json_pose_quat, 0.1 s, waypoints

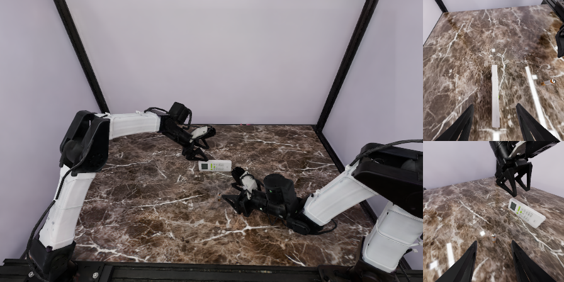R 235 -63 91, 54 77 -33, 82 -57 0, 54. L 412 28 101, 0 -74 -67, -100 2 -2, 67. Camera -176 -18 657, 77 3 -64, 3 -100 -1
{"right": {"position": [0.235, -0.063, 0.091], "rotation": [0.267, -0.724, -0.376, -0.512], "gripper": 0.054}, "left": {"position": [0.412, 0.028, 0.101], "rotation": [0.282, 0.639, -0.655, 0.290], "gripper": 0.067}}

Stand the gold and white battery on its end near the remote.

{"right": {"position": [0.232, -0.067, 0.089], "rotation": [0.264, -0.726, -0.380, -0.509], "gripper": 0.055}, "left": {"position": [0.411, 0.027, 0.100], "rotation": [0.282, 0.640, -0.654, 0.289], "gripper": 0.068}}
